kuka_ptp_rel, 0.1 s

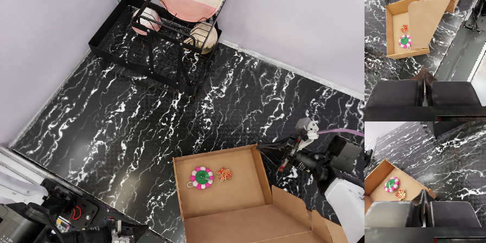R joints 0 118 70 -9 -76 -36, 403 -145 79, 14 97 -20, 92 -20 -34, 0. L joints -95 51 40 -27 -34 -12, 67 42 175, 50 -70 -50, -86 -49 -17, 0. Camera 146 -20 750, 31 17 -94, 45 -89 -1

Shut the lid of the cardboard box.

L: PTP_REL {A1 -1.93, A2 3.02, A3 1.63, A4 0.33, A5 -1.66, A6 1.84}
